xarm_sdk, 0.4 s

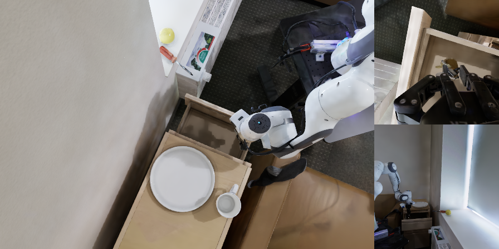R 509 169 146, -1 -2 -100, 39 92 -2, 27. Camera 797 292 1451, -5 -18 -98, -96 29 0
arm.set_servo_cartesian([509.1, 168.9, 145.7, -178.8, -0.1, 156.9])
arm.set_gripper_position(261)

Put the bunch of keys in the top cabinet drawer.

arm.set_servo_cartesian([525.2, 171.6, 65.3, -180.0, 0.0, 157.7])
arm.set_gripper_position(3)
